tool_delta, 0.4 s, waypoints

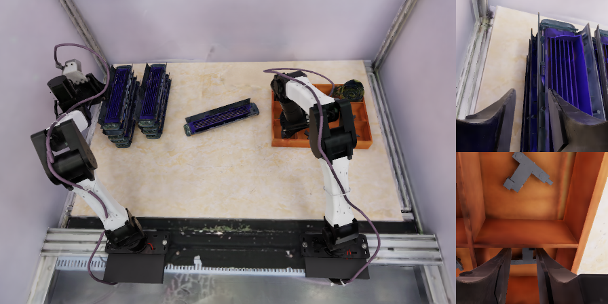R 175 928 581, 33 94 -5, -1 -5 -100, 27. L -503 802 714, 5 30 95, 97 -25 3, 36. Camera 956, -5 88 48, 100 6 0

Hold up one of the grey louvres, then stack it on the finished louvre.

R492504511499501499499 L485501504500499499501
